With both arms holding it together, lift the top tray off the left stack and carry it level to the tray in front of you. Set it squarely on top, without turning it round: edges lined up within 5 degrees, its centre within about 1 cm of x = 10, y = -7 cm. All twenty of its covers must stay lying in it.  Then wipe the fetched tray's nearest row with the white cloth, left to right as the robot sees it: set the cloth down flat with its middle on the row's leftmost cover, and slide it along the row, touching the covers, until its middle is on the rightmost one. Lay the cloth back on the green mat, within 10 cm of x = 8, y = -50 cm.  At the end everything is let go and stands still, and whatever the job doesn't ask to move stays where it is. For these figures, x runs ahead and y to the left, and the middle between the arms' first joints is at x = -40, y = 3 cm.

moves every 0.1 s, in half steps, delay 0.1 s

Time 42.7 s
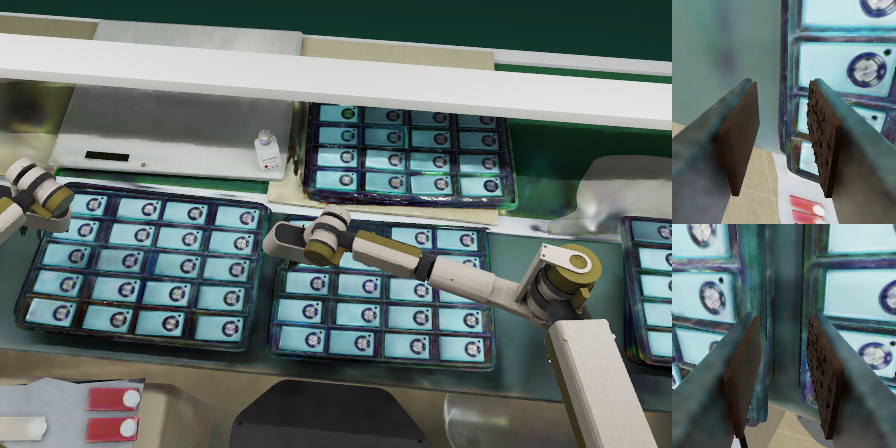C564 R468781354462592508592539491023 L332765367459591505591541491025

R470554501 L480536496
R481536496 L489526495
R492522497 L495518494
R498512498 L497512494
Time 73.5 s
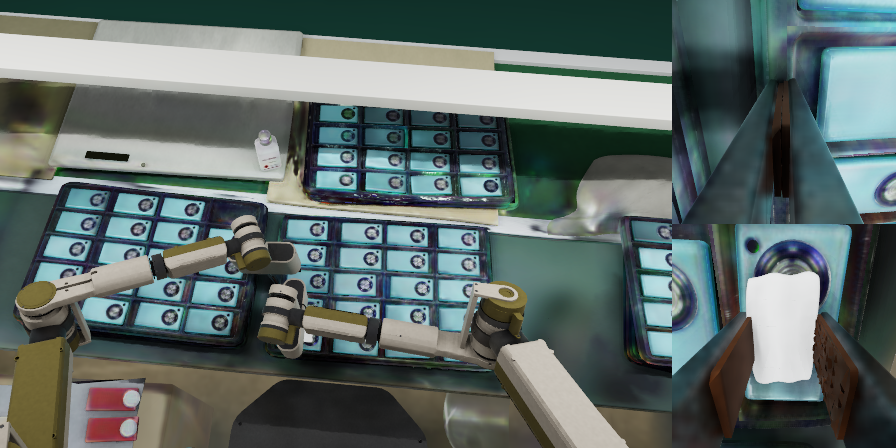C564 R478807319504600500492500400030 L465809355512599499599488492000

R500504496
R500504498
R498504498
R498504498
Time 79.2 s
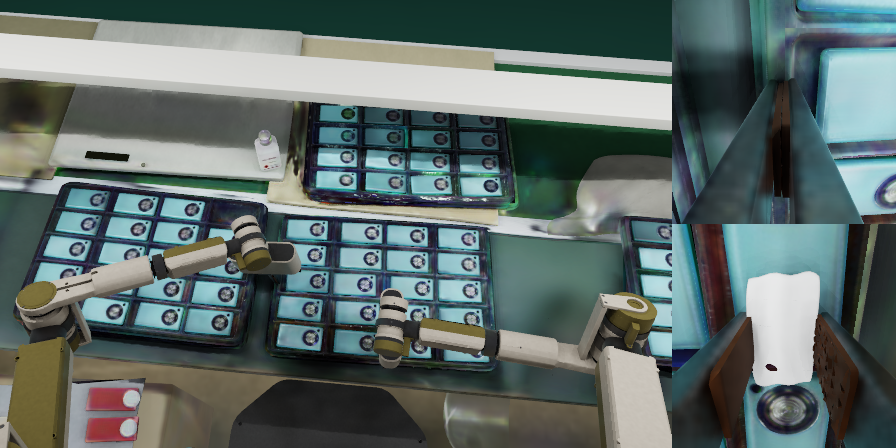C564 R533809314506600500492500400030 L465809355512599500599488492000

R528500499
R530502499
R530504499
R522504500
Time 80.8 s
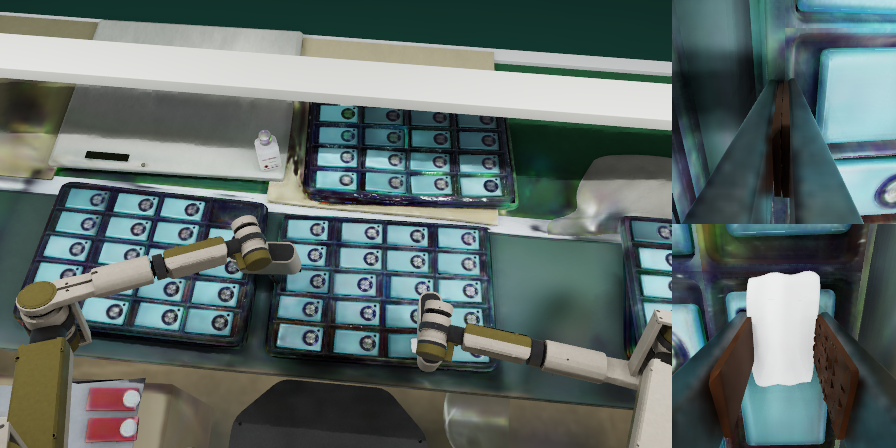C564 R552809312507600500493500400030 L465809355512599500599488492000

R558508496
R542504496
R532502499
R534502499
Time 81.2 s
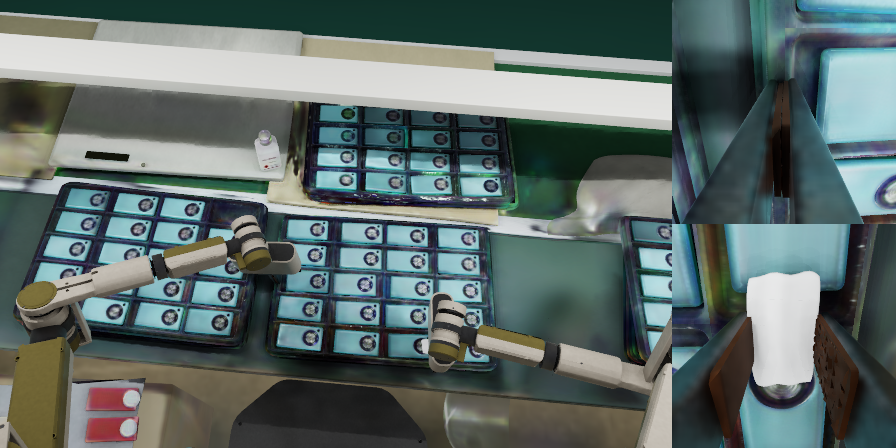C564 R559809312507600500493500400030 L465809355512599499599488492000

R534500499
R522500498 L500500500
R522500498500500498500
R526500497
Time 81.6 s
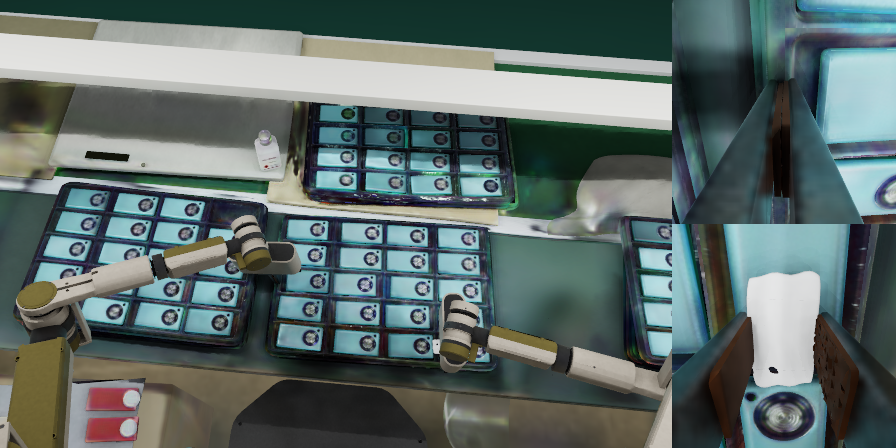C564 R565809311508600500493500400030 L465809355512599499599488492000

R530500499
R530500499
R530502499
R528500497
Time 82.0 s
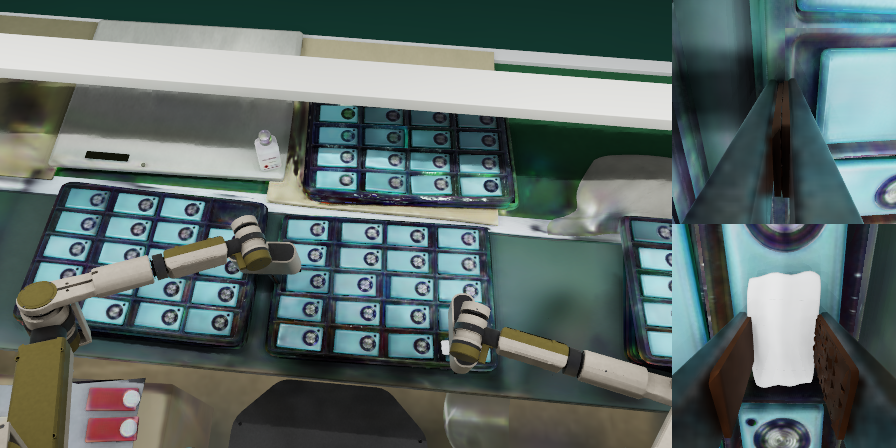C564 R571809311508600500494500400030 L465809355512599499599488492000

R528500497
R526500499
R522500500
R518500498
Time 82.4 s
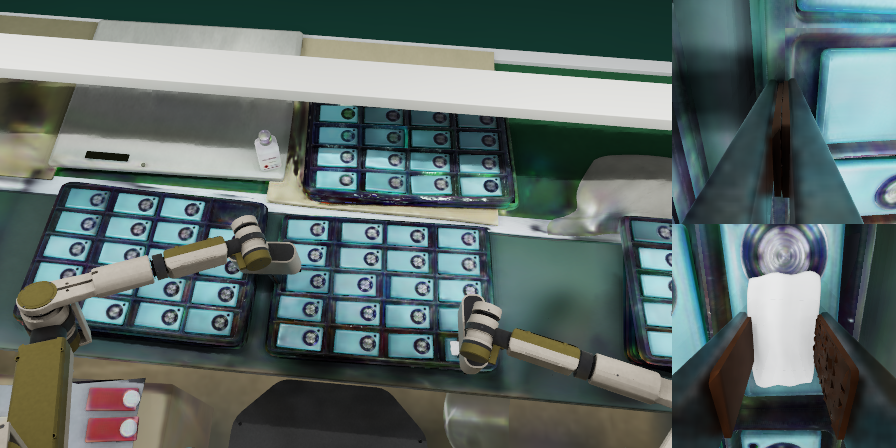C564 R576809311508600499493500400030 L465809355512599499599488492000

R514490499
R514480501
R518470498
R522462500
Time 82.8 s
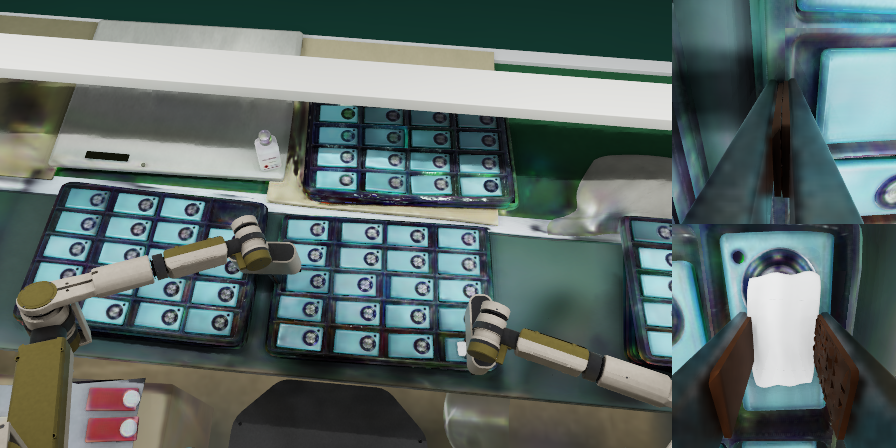C564 R579806310509600499492499400030 L465809355512599499599488492000

R514478503
R504496502
hold
R500502500
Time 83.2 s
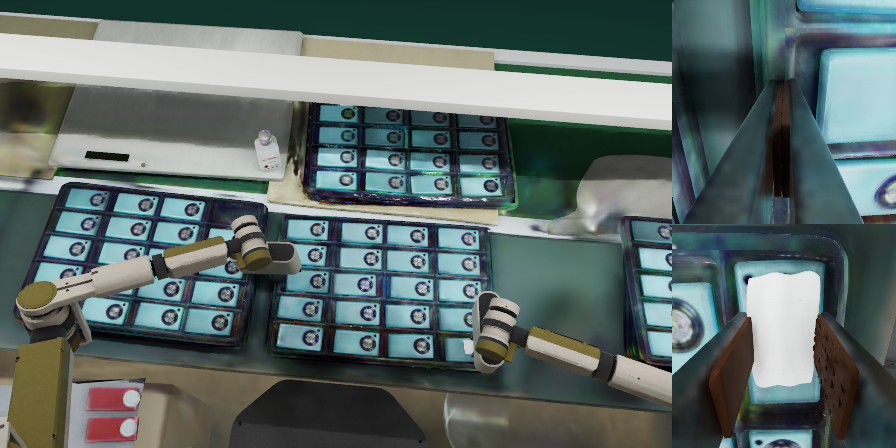C564 R581803310509600499492500400030 L465809355512599499599488492000

R500500500
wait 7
R508500503 L498492500
R517500508 L498484500
R536500517 L496468500
R553498523500500502500 L494454501
R576498533 L492436503
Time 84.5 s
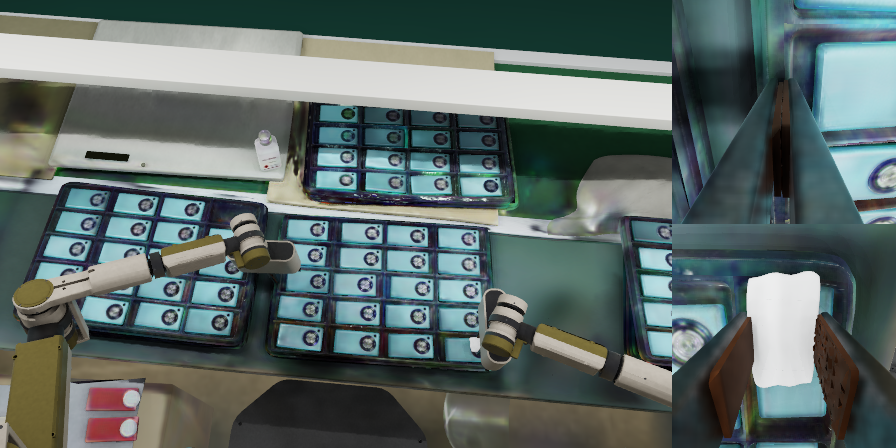C564 R588803313508600499493499400030 L464804354512599499599488492000

R593496541500502502500 L490420503
R605496546 L490422505
R615496549502502502500 L490428505
R615496549502502504500 L492442503
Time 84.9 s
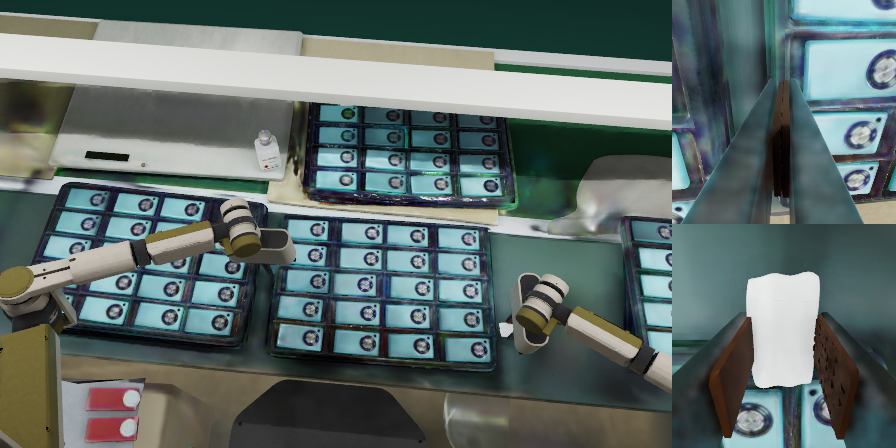C564 R609802322506600499494500400030 L462787354512599499599488492000

R615496549 L494454505
R592516539500502502500 L496470502
R567538529 L496482502
R538548514 L498492500
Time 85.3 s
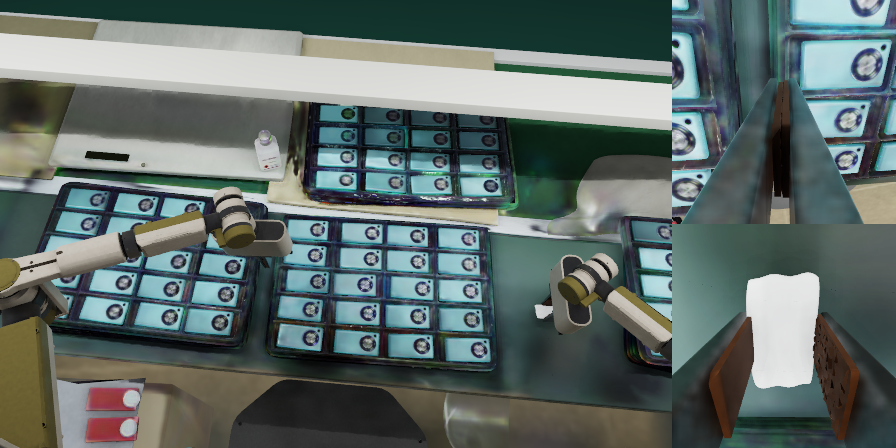C564 R630805332504600501492501400030 L462780355512599499599488492000

R513552505
R502538500
R500522498
R500514498
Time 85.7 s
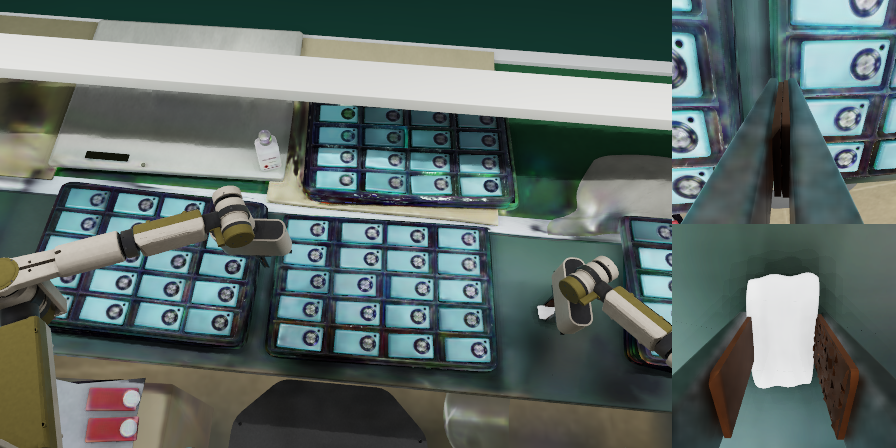C564 R631813333504600500492501400030 L461780355512599499599488492000

R500512498
R498506500
hold
hold
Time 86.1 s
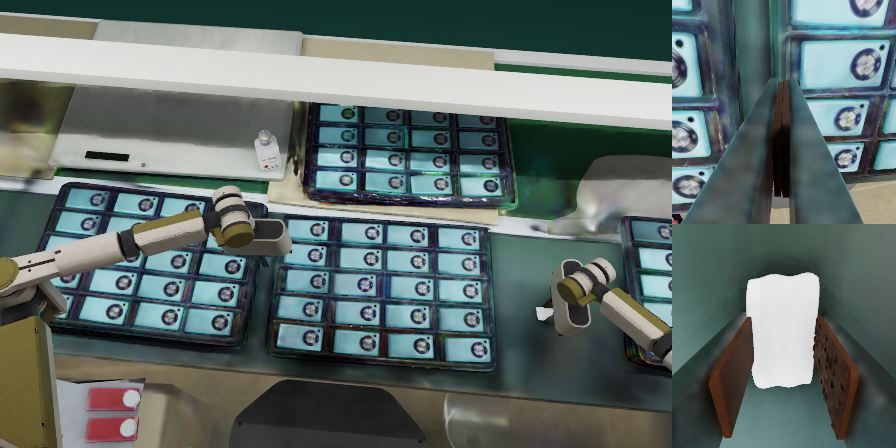C564 R631814332504600500492501400030 L461780355512599499599488492000

hold
R500500500500498502522
R500500500500500502522
R502500500500500500507
hold
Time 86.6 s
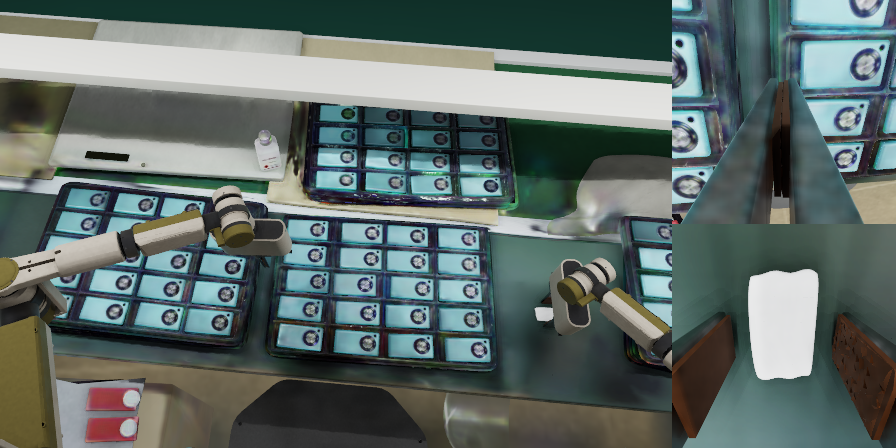C564 R631814333503600500493501400051 L461780355512599499599488492000

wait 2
R500494500
R500486500
R500468500
R500454500
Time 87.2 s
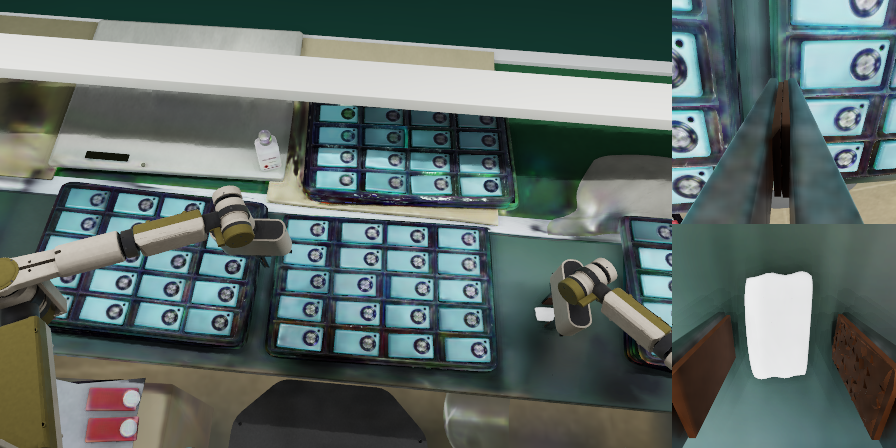C564 R631812332503600500493500400051 L461780355512599499599488492000

R502434502
R502420504
R501420506
R500426504
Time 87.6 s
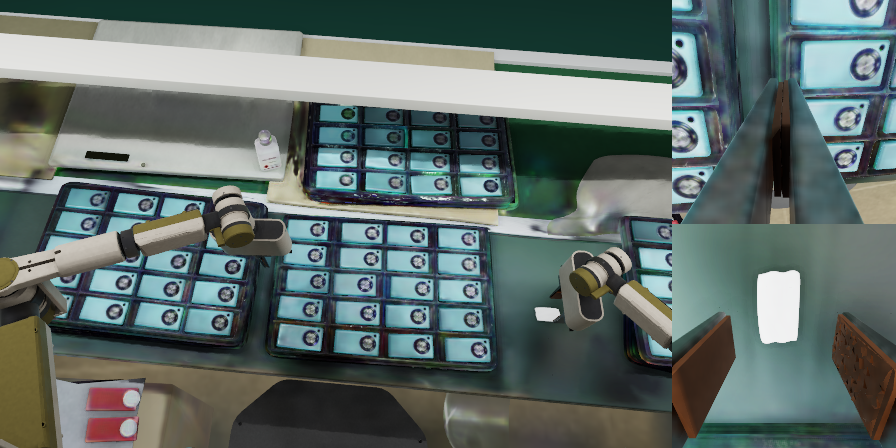C564 R631797332503600500493500400051 L461780355512599499599488492000

R500440502
R500452504
R500470502
R500482502
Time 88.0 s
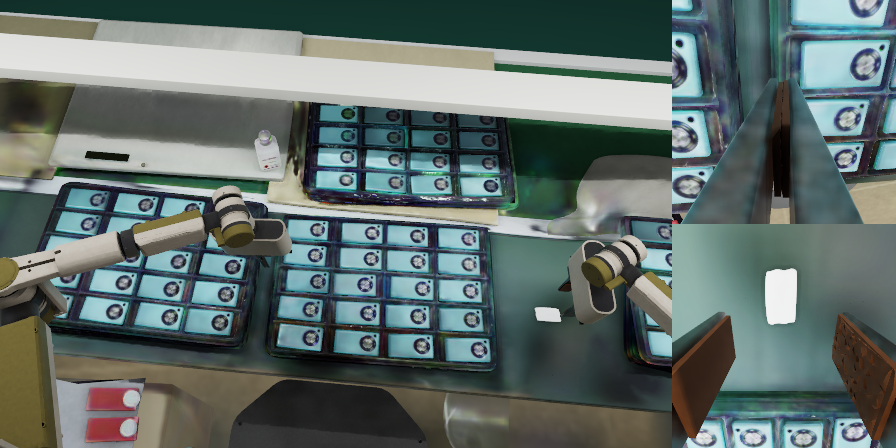C564 R631786332503600500493500400051 L461780355512599499599488492000

R500492500
hold
hold
hold
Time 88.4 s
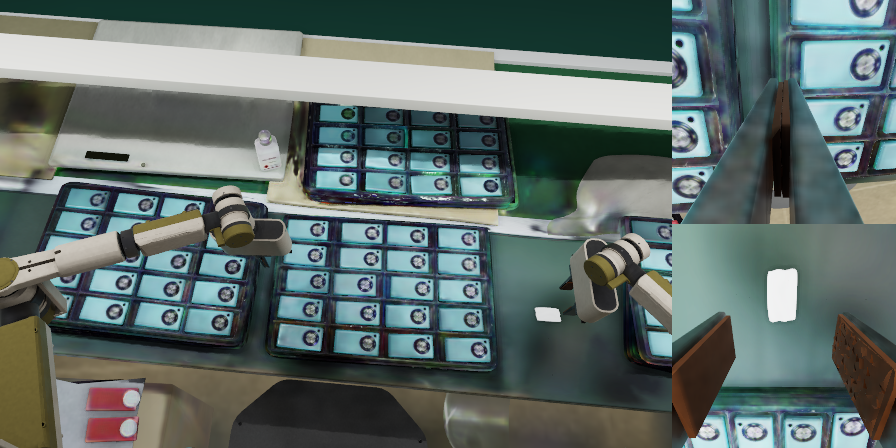C564 R631785332503600500493500400051 L461780355512599499599488492000

L500500500500500500540
L500500500500500500540
L500500500500500500534
L500500500500500500512
hold
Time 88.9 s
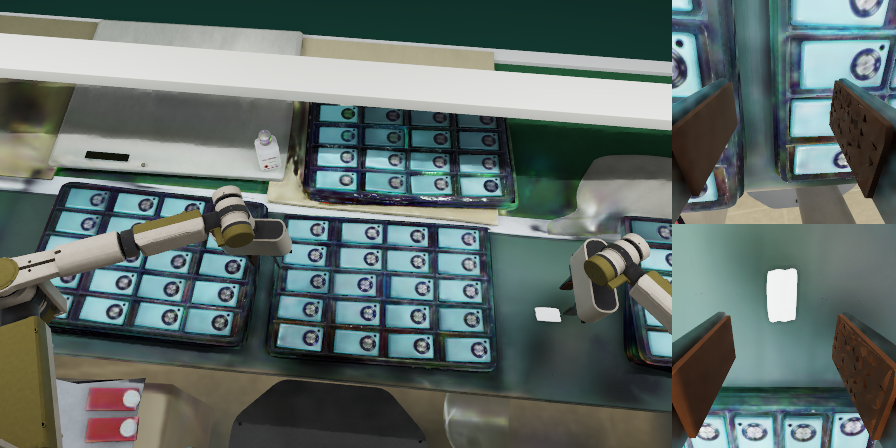C564 R631785332503600500493500400051 L461780355512599499599488492053

hold
hold
hold
hold
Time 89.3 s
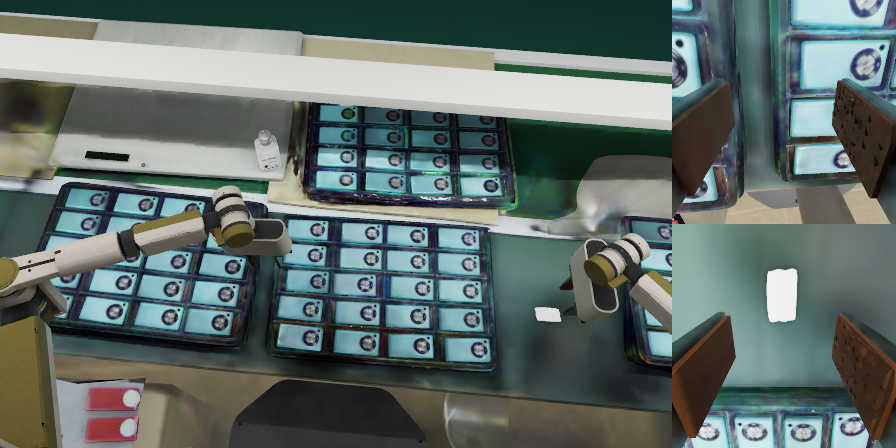C564 R631785332503600500493500400051 L461780355512599499599488492053

hold
hold
hold
hold
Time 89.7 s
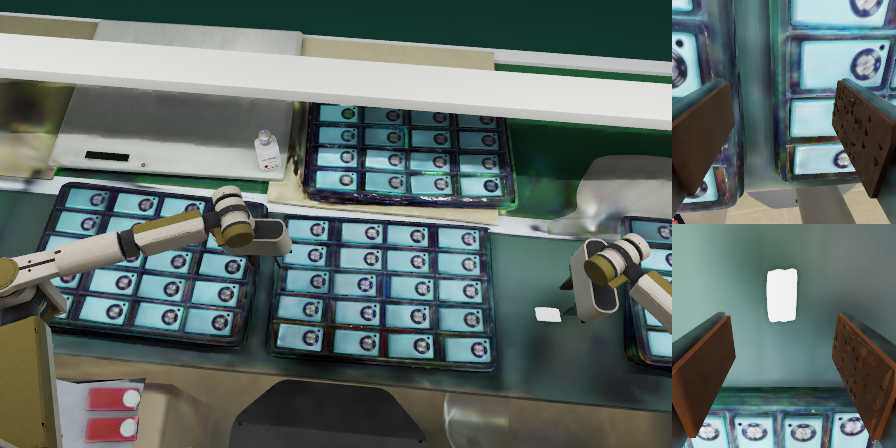C564 R631785332503600500493500400051 L461780355512599499599488492053

hold
hold
hold
hold
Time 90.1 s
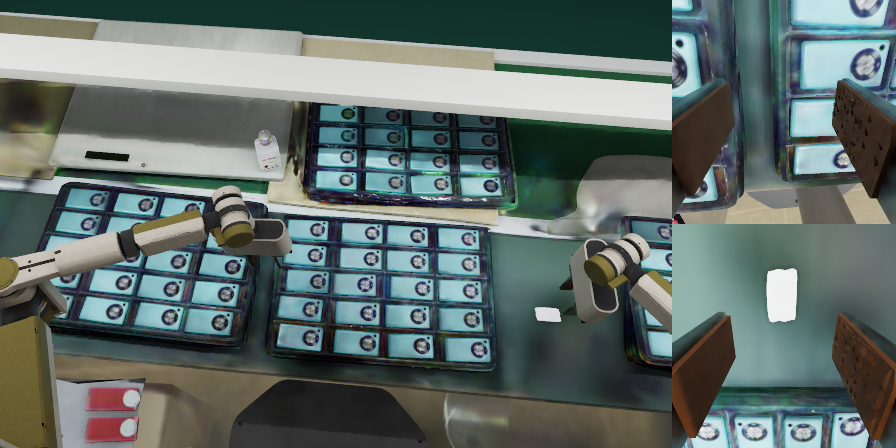C564 R631785332503600500493500400051 L461780355512599499599488492053

done
